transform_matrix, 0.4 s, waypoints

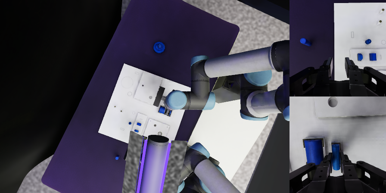R 288 18 49, 0 0 -100, 7 -100 0, 14. L 359 277 118, 36 2 -93, 7 -100 1, 24. Camera 373 134 1343, 3 -7 -100, -91 -42 0
right matrix: 0.997 0.071 0.003 0.288 0.071 -0.998 -0.001 0.018 0.003 0.001 -1.000 0.049; gripper: 0.014
left matrix: 0.932 0.071 0.357 0.359 0.068 -0.997 0.020 0.277 0.357 0.005 -0.934 0.118; gripper: 0.024

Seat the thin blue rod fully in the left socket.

right matrix: 0.998 0.061 0.003 0.286 0.061 -0.998 -0.001 0.018 0.003 0.001 -1.000 0.044; gripper: 0.000
left matrix: 0.931 0.071 0.358 0.360 0.069 -0.997 0.020 0.276 0.358 0.006 -0.934 0.118
